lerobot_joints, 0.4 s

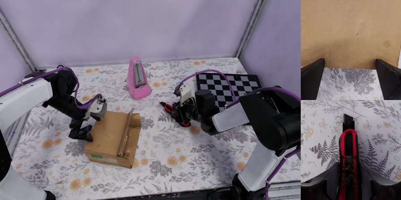R joints 15 99 31 36 -20 -12, 367 -152 29, 69 54 -48, 62 -78 1, 35. L joints -12 93 69 -66 39 89, 264 171 113, -12 -61 -78, -98 19 0, 83. Camera -125 -4 717, 64 -5 -77, -8 -100 -1
{"right_j1.pos": 15.2, "right_j2.pos": 98.9, "right_j3.pos": 31.1, "right_j4.pos": 36.4, "right_j5.pos": -19.5, "right_j6.pos": -12.3, "right_grip.pos": 42, "left_j1.pos": -12.4, "left_j2.pos": 92.8, "left_j3.pos": 69.4, "left_j4.pos": -66.1, "left_j5.pos": 38.8, "left_j6.pos": 88.7, "left_grip.pos": 99}

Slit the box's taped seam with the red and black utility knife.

{"right_j1.pos": 15.5, "right_j2.pos": 100.5, "right_j3.pos": 31.7, "right_j4.pos": 37.3, "right_j5.pos": -20.7, "right_j6.pos": -12.1, "right_grip.pos": 0, "left_j1.pos": -12.6, "left_j2.pos": 94.3, "left_j3.pos": 69.6, "left_j4.pos": -65.7, "left_j5.pos": 35.3, "left_j6.pos": 90.4, "left_grip.pos": 100}
